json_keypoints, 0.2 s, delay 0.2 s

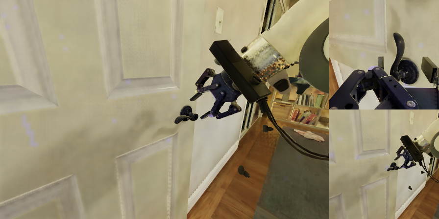R 661 84 191, 71 3 -71, 70 -15 70, 60. Camera 470 448 314, 64 -70 -31, -74 -67 0
{"arm": {"points": [576.0, 79.9, 275.5, 632.8, 89.5, 162.9, 688.8, 77.9, 218.4]}}

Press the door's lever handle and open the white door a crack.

{"arm": {"points": [573.4, 79.9, 279.5, 630.4, 89.3, 167.1, 686.4, 78.2, 222.8]}}
